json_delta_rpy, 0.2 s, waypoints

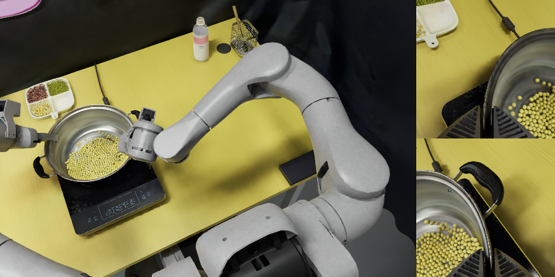R 533 52 136, 53 3 -85, -51 -79 -34, 9. L 672 273 139, 29 -46 -84, -53 -81 26, 11. Camera -92 111 1128, 47 -24 -85, -45 -89 0

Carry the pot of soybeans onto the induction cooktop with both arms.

{"right": {"position": {"x": -2.0, "y": 5.9, "z": -7.4}, "rotation": {"roll": 0.4, "pitch": 0.0, "yaw": 0.3}, "grip": 0.00}, "left": {"position": {"x": -0.9, "y": 1.8, "z": -12.3}, "rotation": {"roll": 0.2, "pitch": 0.3, "yaw": 0.0}, "grip": 0.00}}
